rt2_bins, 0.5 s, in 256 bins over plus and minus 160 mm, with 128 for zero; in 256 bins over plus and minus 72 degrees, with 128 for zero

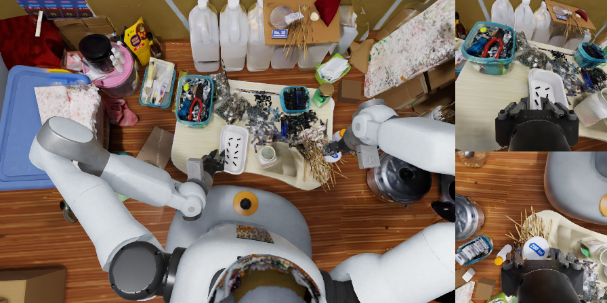R 382 -263 168, 0 0 -100, -25 97 0, 56. L 363 116 70, 68 -19 -70, 0 -97 26, 27. Camera 112 54 1128, 23 3 -97, 13 -99 0

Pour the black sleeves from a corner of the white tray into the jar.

0 128 128 128 128 128 128 216 132 127 115 128 128 128 191
